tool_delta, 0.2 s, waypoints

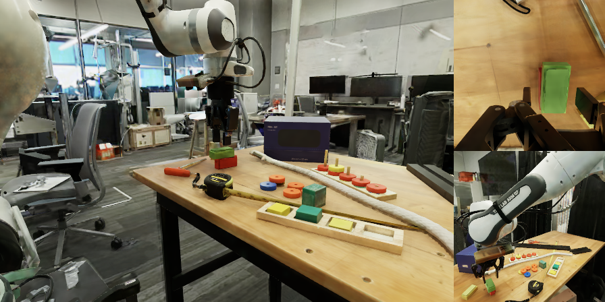R -17 141 778, 0 100 -1, -52 1 85, 49. Camera 220, 0 21 98, 100 1 0

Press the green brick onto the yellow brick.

R496507524499499501499
